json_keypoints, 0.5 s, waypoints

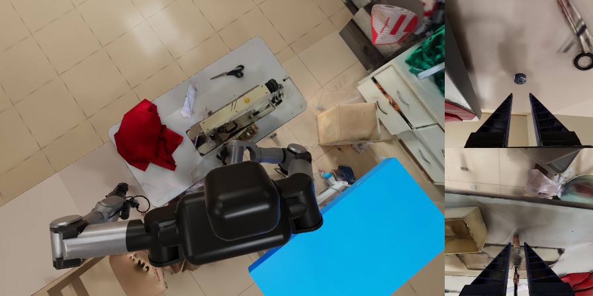R 253 -35 29, 15 8 -98, -48 88 0, 26. L 173 575 1, 31 27 -91, -65 76 0, 35. Camera 145 2 1131, 10 -3 -99, -22 -98 1
{"right": {"points": [234.5, -45.2, 147.0, 263.9, -55.3, 28.8, 241.6, -14.9, 28.8]}, "left": {"points": [135.6, 543.0, 110.1, 155.3, 595.9, 0.7, 190.7, 554.0, 0.6]}}

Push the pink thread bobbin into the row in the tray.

{"right": {"points": [234.7, -45.4, 146.8, 259.6, -47.1, 28.6, 246.6, -23.5, 28.6]}, "left": {"points": [135.7, 543.1, 110.1, 155.5, 595.7, 0.6, 190.6, 554.1, 0.5]}}
